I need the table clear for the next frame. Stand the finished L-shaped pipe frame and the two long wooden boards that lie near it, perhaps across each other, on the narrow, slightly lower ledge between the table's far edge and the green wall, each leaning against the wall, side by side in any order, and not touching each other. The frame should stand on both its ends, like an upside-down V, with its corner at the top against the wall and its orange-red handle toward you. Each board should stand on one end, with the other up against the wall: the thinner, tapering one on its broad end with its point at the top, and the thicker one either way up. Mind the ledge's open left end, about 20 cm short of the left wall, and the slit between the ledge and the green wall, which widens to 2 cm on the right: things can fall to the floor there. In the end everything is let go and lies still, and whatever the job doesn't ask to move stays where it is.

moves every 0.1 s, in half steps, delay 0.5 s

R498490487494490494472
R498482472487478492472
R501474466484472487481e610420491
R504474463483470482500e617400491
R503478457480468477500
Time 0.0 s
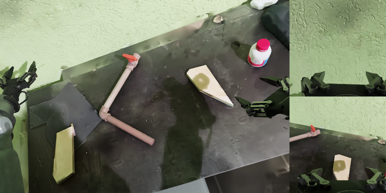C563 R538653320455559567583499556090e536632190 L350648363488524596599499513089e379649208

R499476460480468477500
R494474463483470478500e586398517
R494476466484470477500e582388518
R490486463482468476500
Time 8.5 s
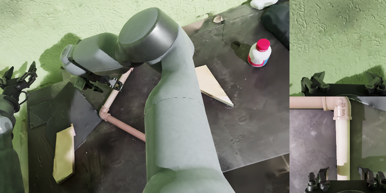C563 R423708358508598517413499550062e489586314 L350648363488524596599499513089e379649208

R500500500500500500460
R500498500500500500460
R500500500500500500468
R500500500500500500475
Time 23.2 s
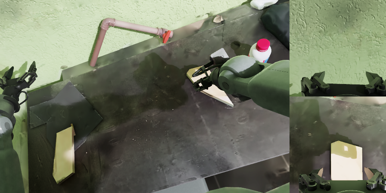C563 R513697352478587544588499547088e578576262 L350648363488524596599499513089e379649208

hold
hold
R500516507498502501500
R500532514498504501500
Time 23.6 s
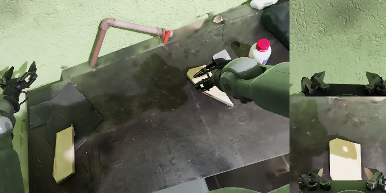C563 R514697351479587545589499545088e578576262 L350648363488524596599499513089e379649208

R499530513
R494526509
R492524510
R491524508
R495514503
R497512502
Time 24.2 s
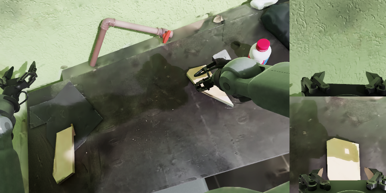C563 R515700353479587545590499544088e577577263 L350648363488524596599499513089e379649208

R496512505
R495512503
R495512503
R497512502
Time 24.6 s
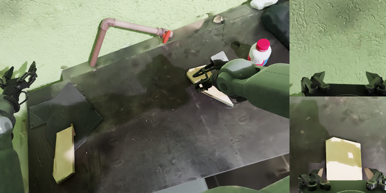C563 R514705355479587544590499543088e576581266 L350648363488524596599499513089e379649208

R497512502
R497510502
R497506502
hold
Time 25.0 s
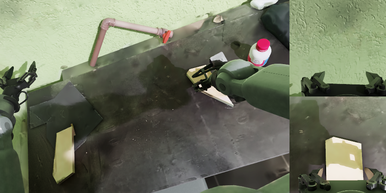C563 R513707356479587545590499543088e575582267 L350648363488524596599499513089e379649208

hold
hold
R500500500500500500460
R500500500500500500460
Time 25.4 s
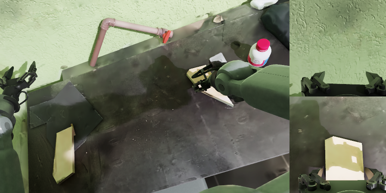C563 R513709356479587544590499543088e574584267 L350648363488524596599499513089e379649208

R500500500500500500460
R500500500500500500460
R500500500500500500460
R500500500500500500460
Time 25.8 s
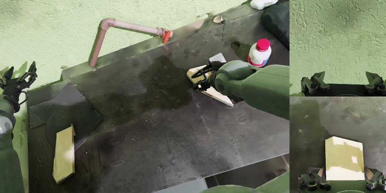C563 R513709356479587544590499543078e574584267 L350648363488524596599499513089e379649208

hold
hold
hold
hold
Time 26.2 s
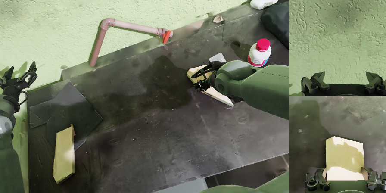C563 R513709356479587544590499543073e575583267 L350648363488524596599499513089e379649208

R500478500
R500458500
R499448520503488491490
R497450536508476483490
R490458546511472481490
R488468544510470479490
R487476542510468479490
R490480543509470477490
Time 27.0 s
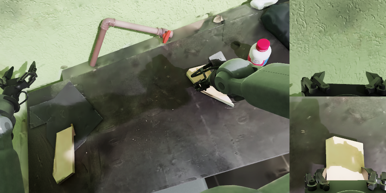C563 R513705356480588543589498545073e575582267 L350648363488524596599499513089e379649208

R492482542509470477490
R488480544510470479490e485492532
R495482542510470479490e483488533
R494480545509470477490
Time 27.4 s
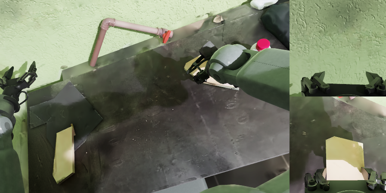C563 R512698363484588545576482563073e574581269 L350648363488524596599499513089e379649208

R494480545509470477490
R490482543510468479490
R493484541510468479490
R493484541510470479490
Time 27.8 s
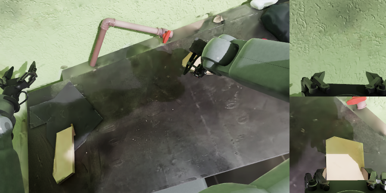C563 R511696370489588547555466576073e571582274 L350648363488524596599499513089e379649208

R492482539510470479490
R492482539509468477490e485480527
R494482538507468478490e485480527
R495480539507468478490
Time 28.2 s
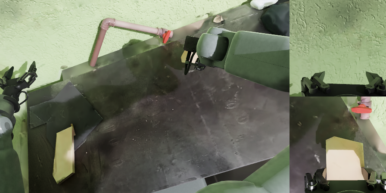C563 R511693379493586551526453584073e568580279 L350648363488524596599499513089e379649208

R496480541510468479490
R497484538510468479490
R499486534507470478490
R497484536507470478490
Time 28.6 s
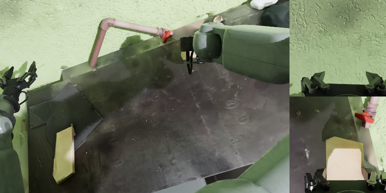C563 R510691385494584554497446584073e565578284 L350648363488524596599499513089e379649208

R495484535509470477490
R496486534508470476490
R495488532506470477490
R496486534506470477490
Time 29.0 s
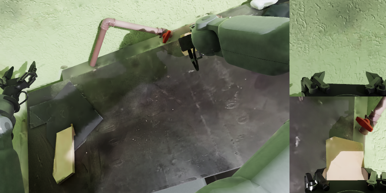C563 R510688392494582557473444578073e563576287 L350648363488524596599499513089e379649208

R498488533508470476490
R498488533508470476490
R496490529508470476490
R495488532508470476490
